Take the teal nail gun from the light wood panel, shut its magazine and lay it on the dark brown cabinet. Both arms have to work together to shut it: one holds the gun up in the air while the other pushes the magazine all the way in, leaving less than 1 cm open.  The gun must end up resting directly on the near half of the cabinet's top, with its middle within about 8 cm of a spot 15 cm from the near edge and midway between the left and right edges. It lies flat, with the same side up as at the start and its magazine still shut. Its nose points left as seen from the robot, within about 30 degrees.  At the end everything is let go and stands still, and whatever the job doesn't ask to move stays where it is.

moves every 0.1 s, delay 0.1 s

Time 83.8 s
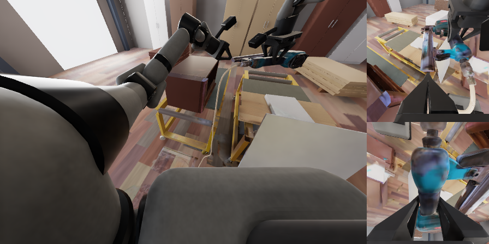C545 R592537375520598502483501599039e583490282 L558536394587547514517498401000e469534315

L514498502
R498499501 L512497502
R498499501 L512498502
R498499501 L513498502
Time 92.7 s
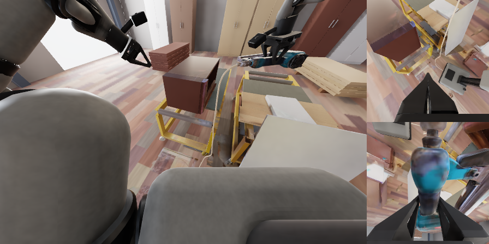C545 R592537375520598502483501598039e583490282 L466533363559574532547501412000e411523273

B519501502
B519501502
B519501502
B519501502
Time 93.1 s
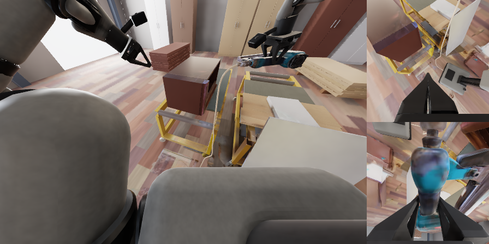C545 R592537375520598502483501598039e583490282 L466533363559574532547501412000e411523273

B519500503
B519500503
B519500502
B519501502
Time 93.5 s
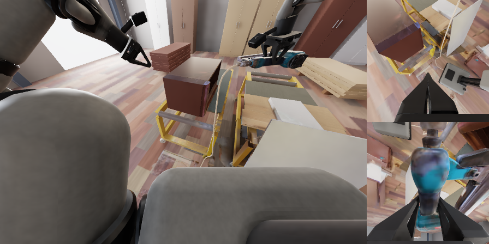C545 R592537375520598502483501598039e583490282 L466533363559574532547501412000e411523273

B519501502
B519501502
B519501503
B519501503
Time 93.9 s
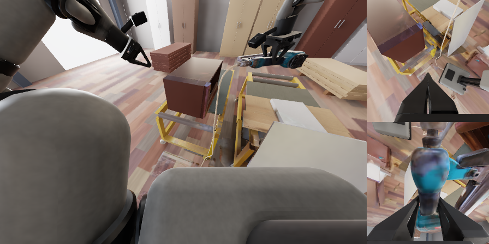C545 R592537375520598502483501598039e583490282 L466533363559574532547501412000e411523273

B520501502
B520501502
B520501502
B519500502
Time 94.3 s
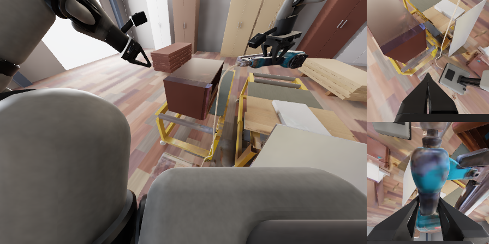C545 R592537375520598502483501598039e583490282 L466533363559574532547501412000e411523273

B519500502
B519500503
B519501503
B519501502
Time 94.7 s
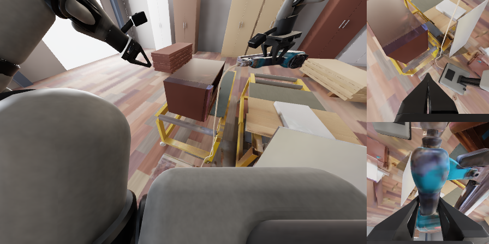C545 R592537375520598502483501598039e583490282 L466533363559574532547501412000e411523273

B519501502
B519501502
B519501502
B519501503
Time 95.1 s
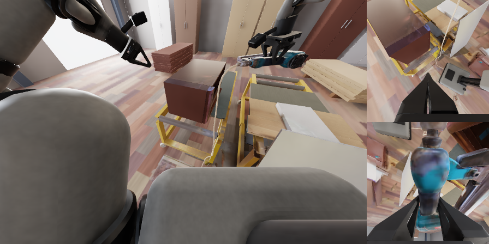C545 R592537375520598502483501598039e583490282 L466533363559574532547501412000e411523273

B519501503
B519501502
B519500502
B519500502
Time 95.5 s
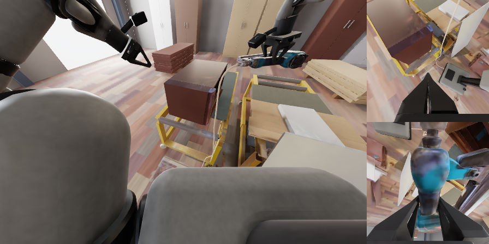C545 R592537375520598502483501598039e583490282 L466533363559574532547501412000e411523273

B520500502
B520501503
B520501503
B519501503
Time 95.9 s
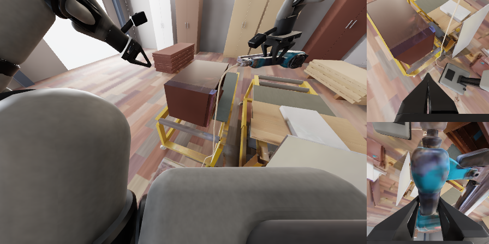C545 R592537375520598502483501598039e583490282 L466533363559574532547501412000e411523273

B519501502
B519501502
B519501502
B519501502
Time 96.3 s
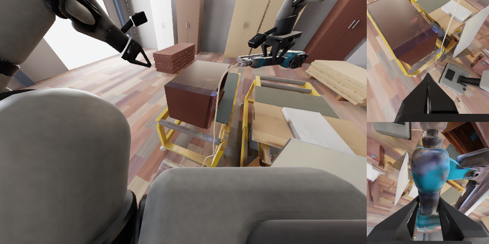C545 R592537375520598502483501598039e583490282 L466533363559574532547501412000e411523273

B519500502
B519500502
B514500502
B510501501
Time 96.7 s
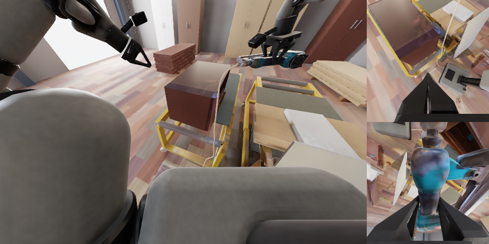C545 R592537375520598502483501598039e583490281 L466533363559574532547501412000e411523272

B505501501
hold
hold
hold
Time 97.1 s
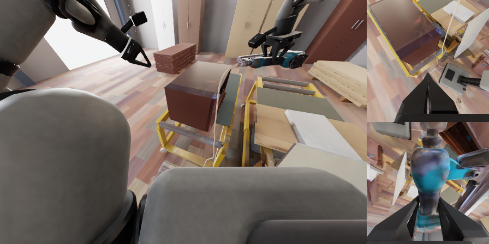C545 R592537375520598502483501598039e583490282 L466533363559574532547501412000e411523273

hold
B506500501
B511500502
B516499502
B518499502
B519499503
B519499503
